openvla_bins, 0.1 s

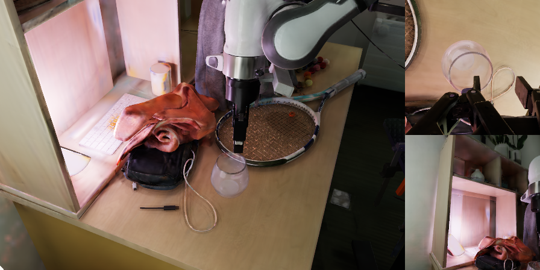R 85 18 876, -2 88 47, -9 47 -88, 46. Camera 761, 0 -76 -65

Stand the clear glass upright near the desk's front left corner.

126 128 129 128 128 128 134
